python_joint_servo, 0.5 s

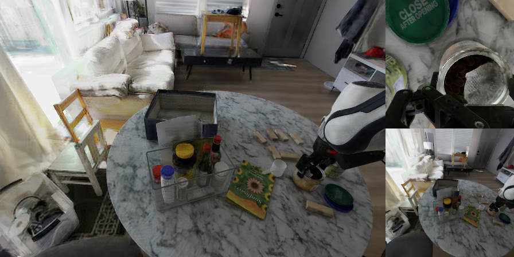R joints -6 14 -15 -143 11 157 -10, 428 -179 48, -3 1 -100, 36 93 0, 84. Camera 374 431 566, 59 -51 -62, -62 -78 5
arm.servo_j([-0.109, 0.243, -0.260, -2.497, 0.186, 2.732, -0.168])
arm.gripper.move(0.084)

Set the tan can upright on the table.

arm.servo_j([-0.125, 0.261, -0.244, -2.495, 0.211, 2.773, -0.207])
arm.gripper.move(0.045)
